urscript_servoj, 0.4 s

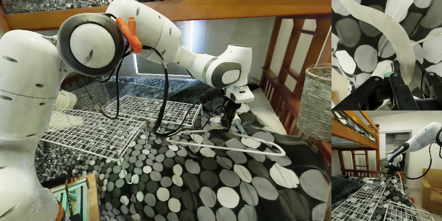R joints 16 31 -12 -89 9 122 61, 701 77 195, 3 3 -100, 87 49 4, 23. Camera 238 -361 626, 33 81 -49, 91 -40 -5
servoj([0.2775, 0.5434, -0.2161, -1.5453, 0.1501, 2.1238, 1.0703])
rq_move(189)

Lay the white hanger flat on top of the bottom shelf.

servoj([0.4064, 0.4268, -0.2176, -1.5172, 0.0789, 1.9535, 1.2554])
rq_move(255)
